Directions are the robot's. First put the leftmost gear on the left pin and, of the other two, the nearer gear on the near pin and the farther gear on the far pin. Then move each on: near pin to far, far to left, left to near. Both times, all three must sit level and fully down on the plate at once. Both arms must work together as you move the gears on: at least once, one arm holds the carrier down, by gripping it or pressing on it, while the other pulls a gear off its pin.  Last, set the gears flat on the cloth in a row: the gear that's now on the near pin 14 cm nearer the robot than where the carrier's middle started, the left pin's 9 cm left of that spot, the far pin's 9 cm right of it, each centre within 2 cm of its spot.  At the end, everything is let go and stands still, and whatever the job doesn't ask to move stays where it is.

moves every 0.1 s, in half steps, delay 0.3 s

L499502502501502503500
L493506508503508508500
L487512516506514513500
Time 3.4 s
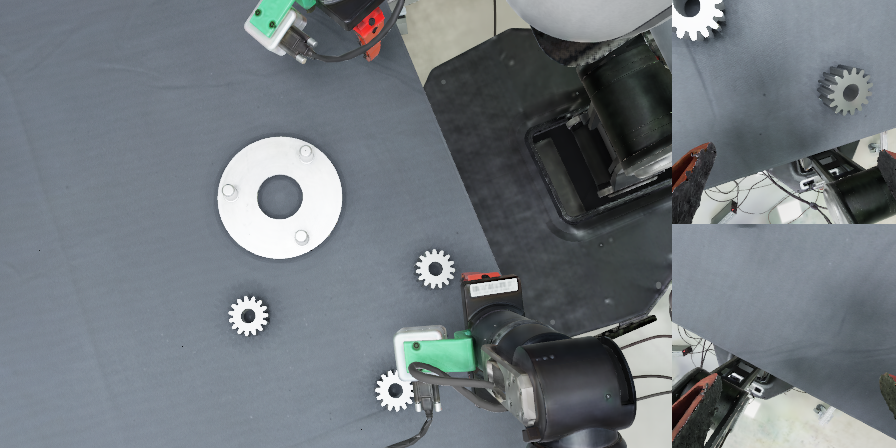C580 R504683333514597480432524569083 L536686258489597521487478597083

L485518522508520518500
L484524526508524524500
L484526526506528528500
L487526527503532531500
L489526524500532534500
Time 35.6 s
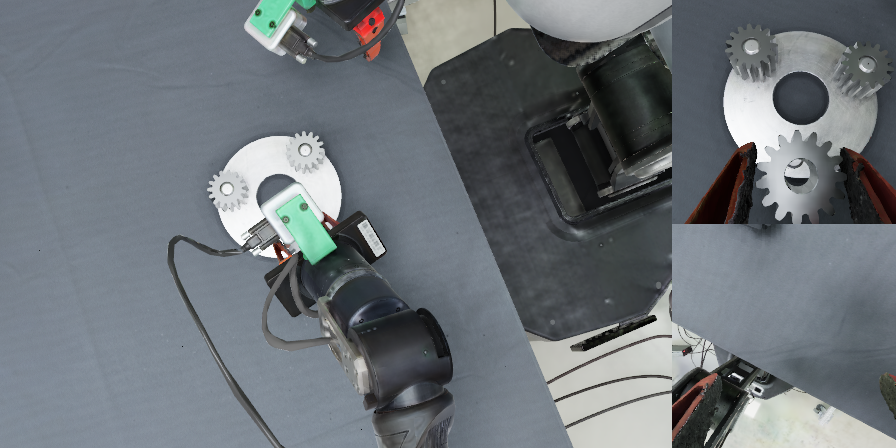C580 R504683333514597480432524569083 L493691281464577552581499559042

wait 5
L499504502
L499506504
L500508506
L500508506
L500508506
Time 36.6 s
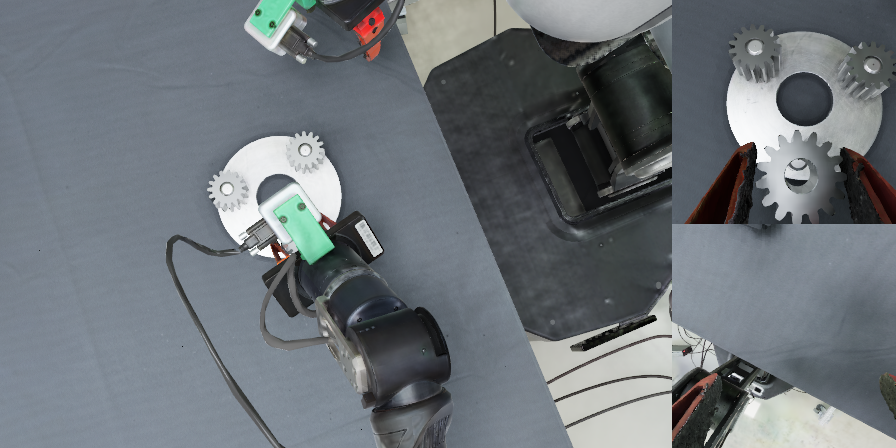C580 R504683333514597480432524569083 L492692281463577551581499559042

L500508506
L500508506
L500506504
L500506504
L501508503
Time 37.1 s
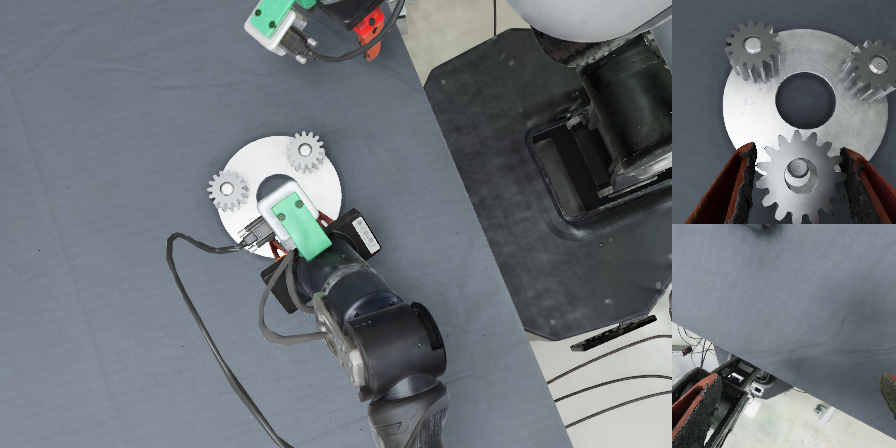C580 R504683333514597480432524569083 L492694282463578551581499559042

L501510503
L501506503
hold
hold
hold
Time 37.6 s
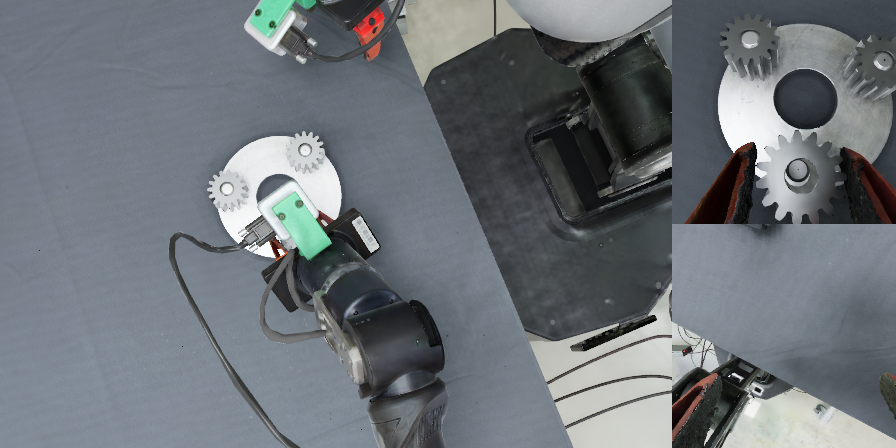C580 R504683333514597480432524569083 L492696282463578551580499559042

hold
L500502500
L499506502
L500514500
L499520502
L501524503
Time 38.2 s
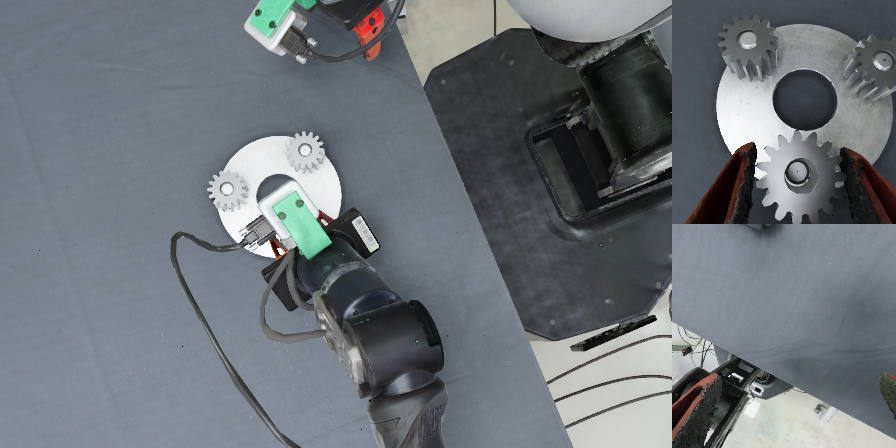C580 R504683333514597480432524569083 L492696282463578551581499559042

L501524503
L502518501
L500512500
L500504500502502501521
L499500502502500501521
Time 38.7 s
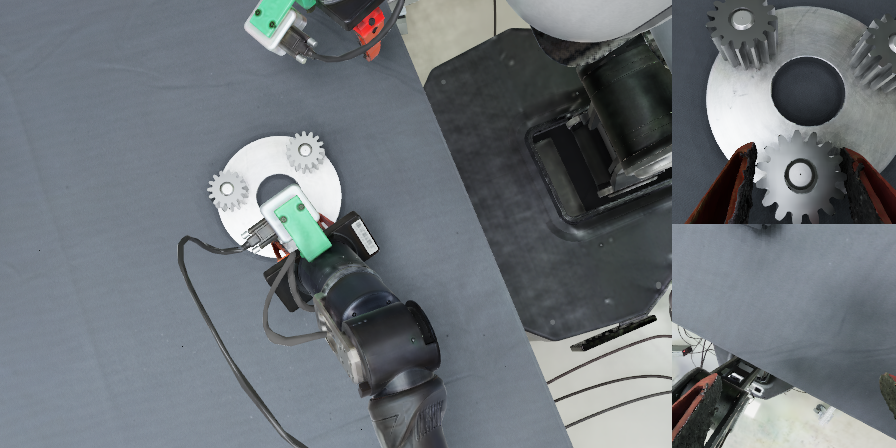C580 R504683333514597480432524569083 L492701282463578551581499559042

L503500499498500499515
L504500495
L501494496
L501486496
L506480490
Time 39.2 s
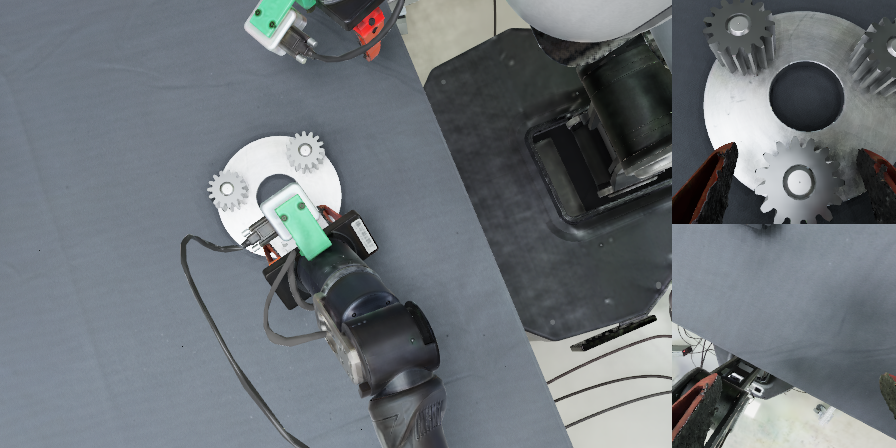C580 R504683333514597480432524569083 L491701283463576553582500558061

L511480483
L514480475
L513482471
L515482472
L511490476
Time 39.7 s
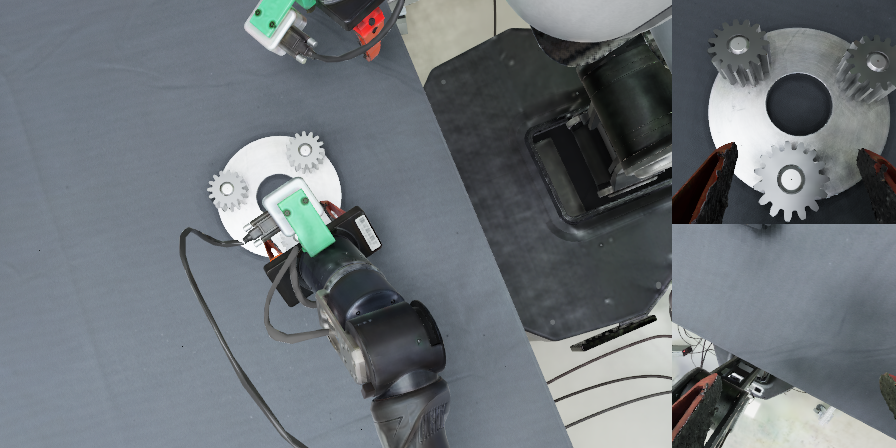C580 R504683333514597480432524569083 L492696283463576554582500557061

L507498483
L504502489
L505504491
L503504493
L504504491
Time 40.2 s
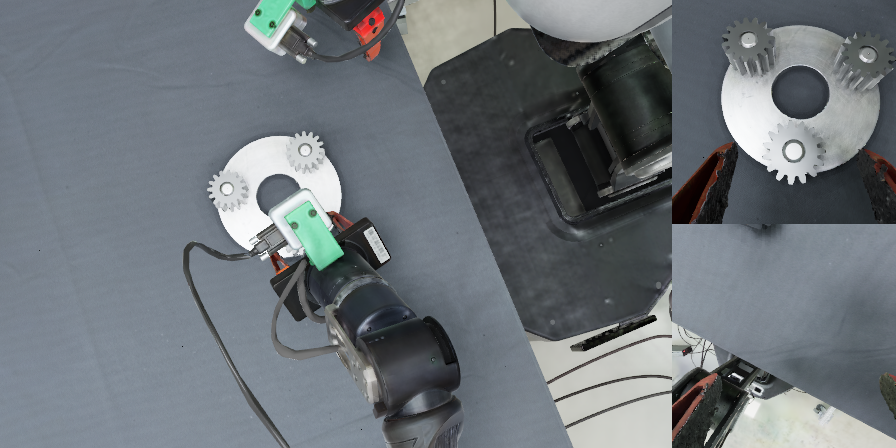C580 R504683333514597480432524569083 L494693280462576553582501557061

L503504493
L502504494
L501502496
hold
hold
hold
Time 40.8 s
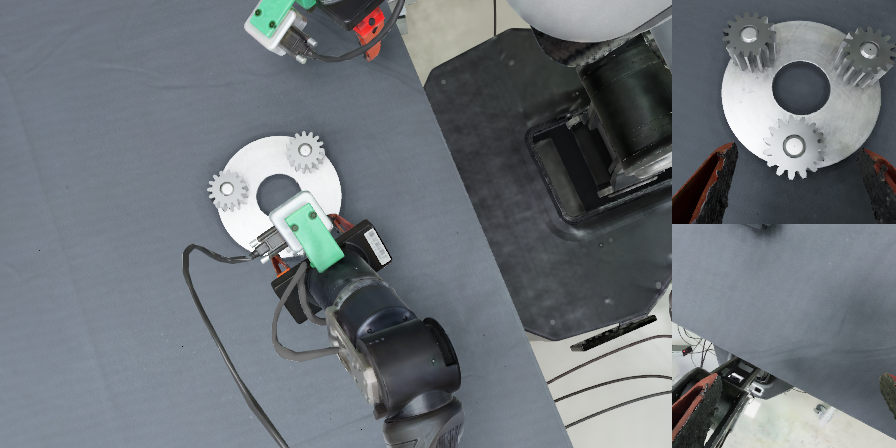C580 R504683333514597480432524569083 L494693279463577552582500558061

hold
R501500498
R499504491496494500500
R498506482491486501500
R497510475487482501500
R495514468482478502500
R492516465479476505500
R488518463478474507500
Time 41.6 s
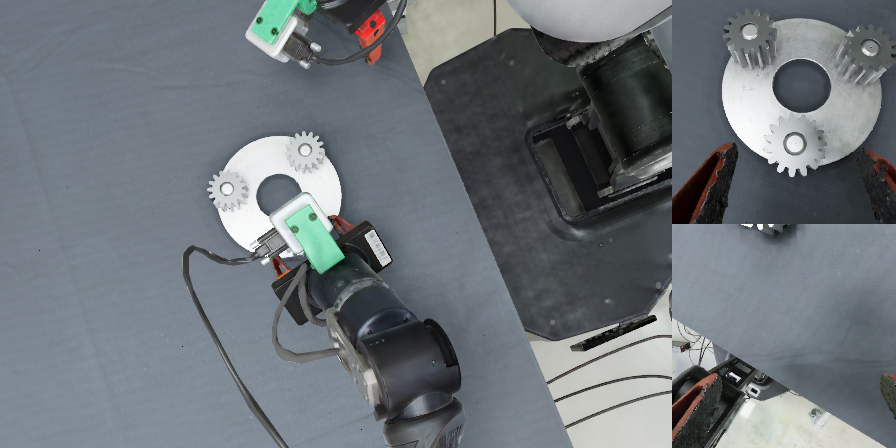C580 R504683330515596477427526563083 L494693279463577552582500558061

R487520463477470510500
R484520459475470514500
R483522461475468514500
R480522462475468516500
R476520467475470520500
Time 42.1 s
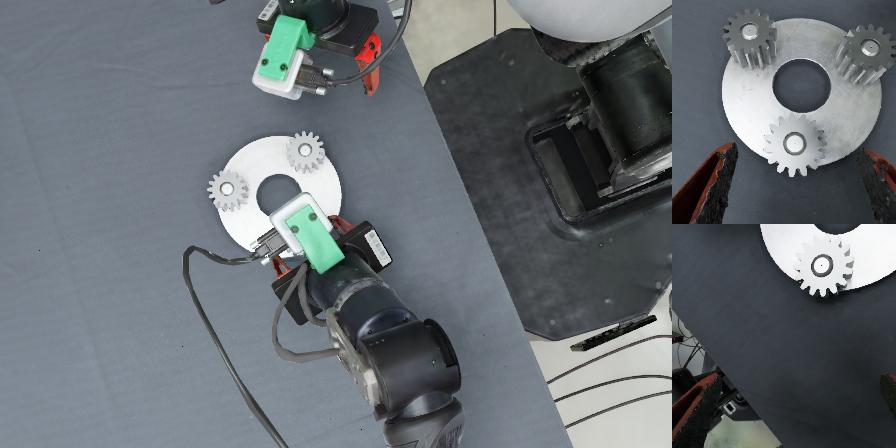C580 R501687320517591461411531534083 L494693279463577552582500558061

R477520472477470521500
R479518477479474522500
R478518481481478521500
R484516485484478519500
R485514488487484516500
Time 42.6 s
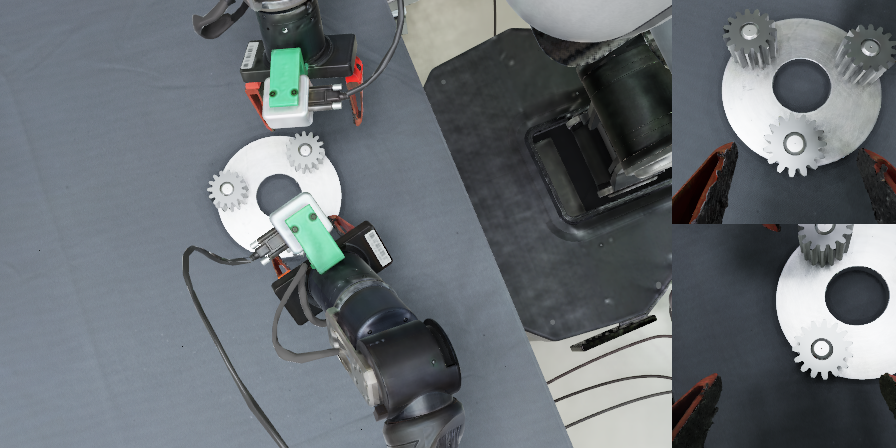C580 R496690310516582445401517498083 L494693279463577552582500558061

R490510494491488512500
R492508499495494507500
R496506500
R497506503
R499504502
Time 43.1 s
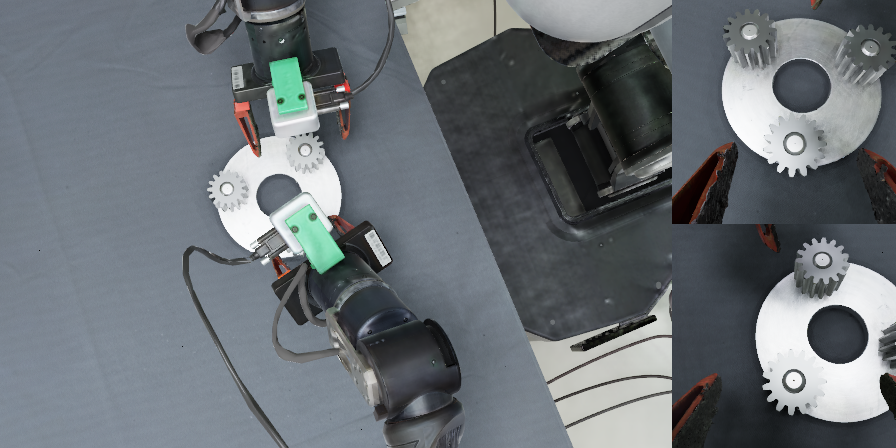C580 R493692306514577438402501480083 L494693279463577552582500558061

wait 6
R503508499 L499510504
R506514496 L495518507
R508512495 L497514507
R509512493500498500487 L496514511
R510512491498498499487 L493516512501500503500
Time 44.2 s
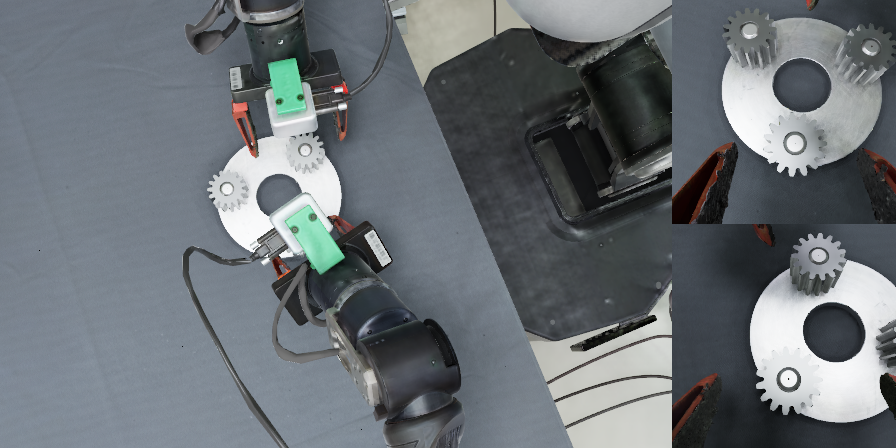C580 R492694306512577437402500480083 L494694279463577552581500558061

R510510491498498499492 L495516513
R510510491500498500486 L498514512
R509510488498500499487 L496514511
R509508488499500497493 L495514513
R509508493 L496510511
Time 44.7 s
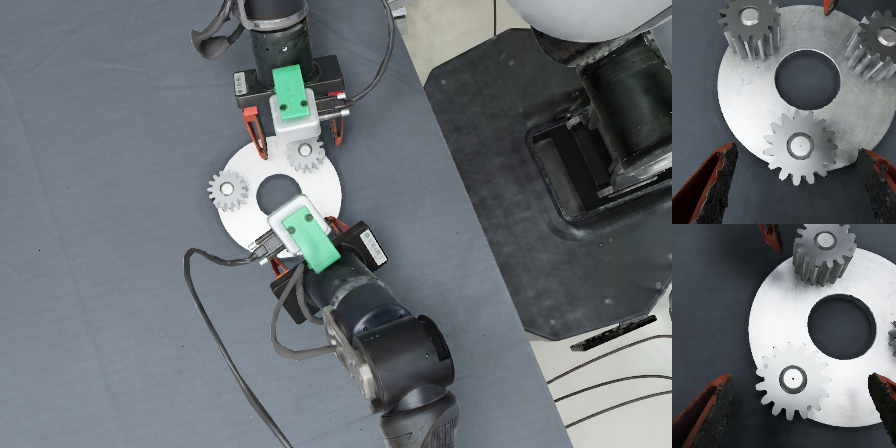C580 R493697306512577438402500480067 L493698280463577551581500559061

R507506492 L496508511
R507506492 L496508511
R507506492 L498510512
R508504490 L498508512
R508504490 L496508509
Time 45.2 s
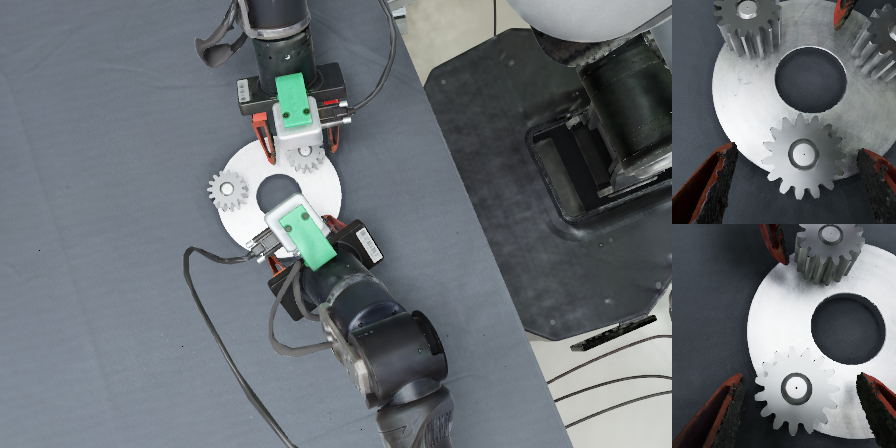C580 R493700305512578438402500481057 L493701280463577551581500559061

R505502491 L496506509
R505504491 L496506509
R505504491 L496506509
R505504491 L496508509
R505502491498498499467 L499508508
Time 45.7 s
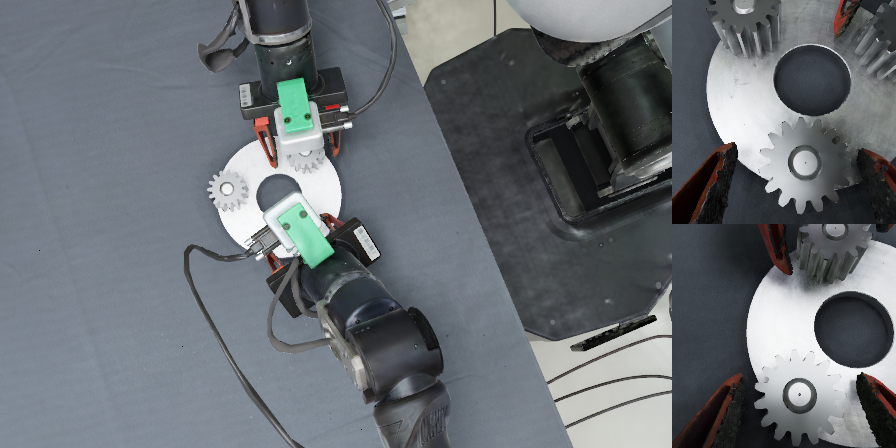C580 R494701304512578438402500481057 L492703281463577551581499559061

R505500493498498499468 L502508507
R507500494498498499481 L502508505
R504500495497498501484 L503510503
R505500493498500499484 L504510501
R504498495500500500484 L504508501
